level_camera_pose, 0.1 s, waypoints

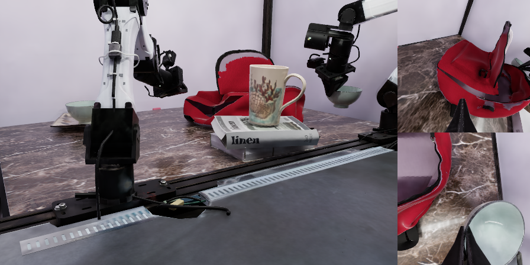R 411 159 1108, 5 88 47, 89 -24 37, 6. L -47 148 1114, 59 37 72, 80 -38 -46, 0. Camera 269, 0 25 97, 100 1 0
R603540527505588547589476537006 L488537529559537572580462454000

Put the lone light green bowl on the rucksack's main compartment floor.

R591518525505589545585473545000 L488537529560537571580461454000
